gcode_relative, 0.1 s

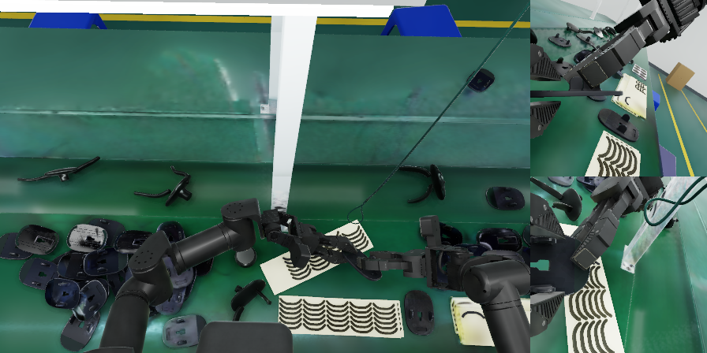R 348 -323 148, 24 71 -67, 39 -70 -60, 65. L 368 -283 133, -11 -93 -36, -52 36 -77, 25. Camera 57 -32 1223, 45 0 -89, 2 -100 1

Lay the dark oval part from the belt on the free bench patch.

T1 G91 G1 X-0.3 Y0.1 Z-0.5 A0.0 B0.0 C0.0 S23.5
T2 G91 G1 X1.1 Y6.4 Z1.9 A0.2 B0.0 C0.0 S34.8
